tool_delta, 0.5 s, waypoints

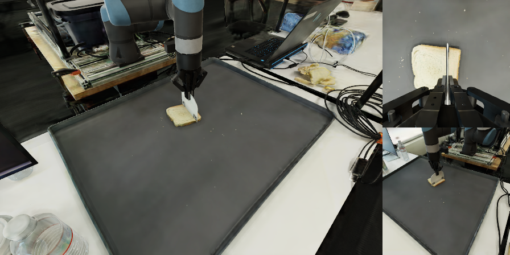R -4 378 530, 1 100 -1, 88 0 47, 3. Camera 468, 1 72 70, 100 -1 0

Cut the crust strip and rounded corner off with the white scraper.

R499531498500500500497
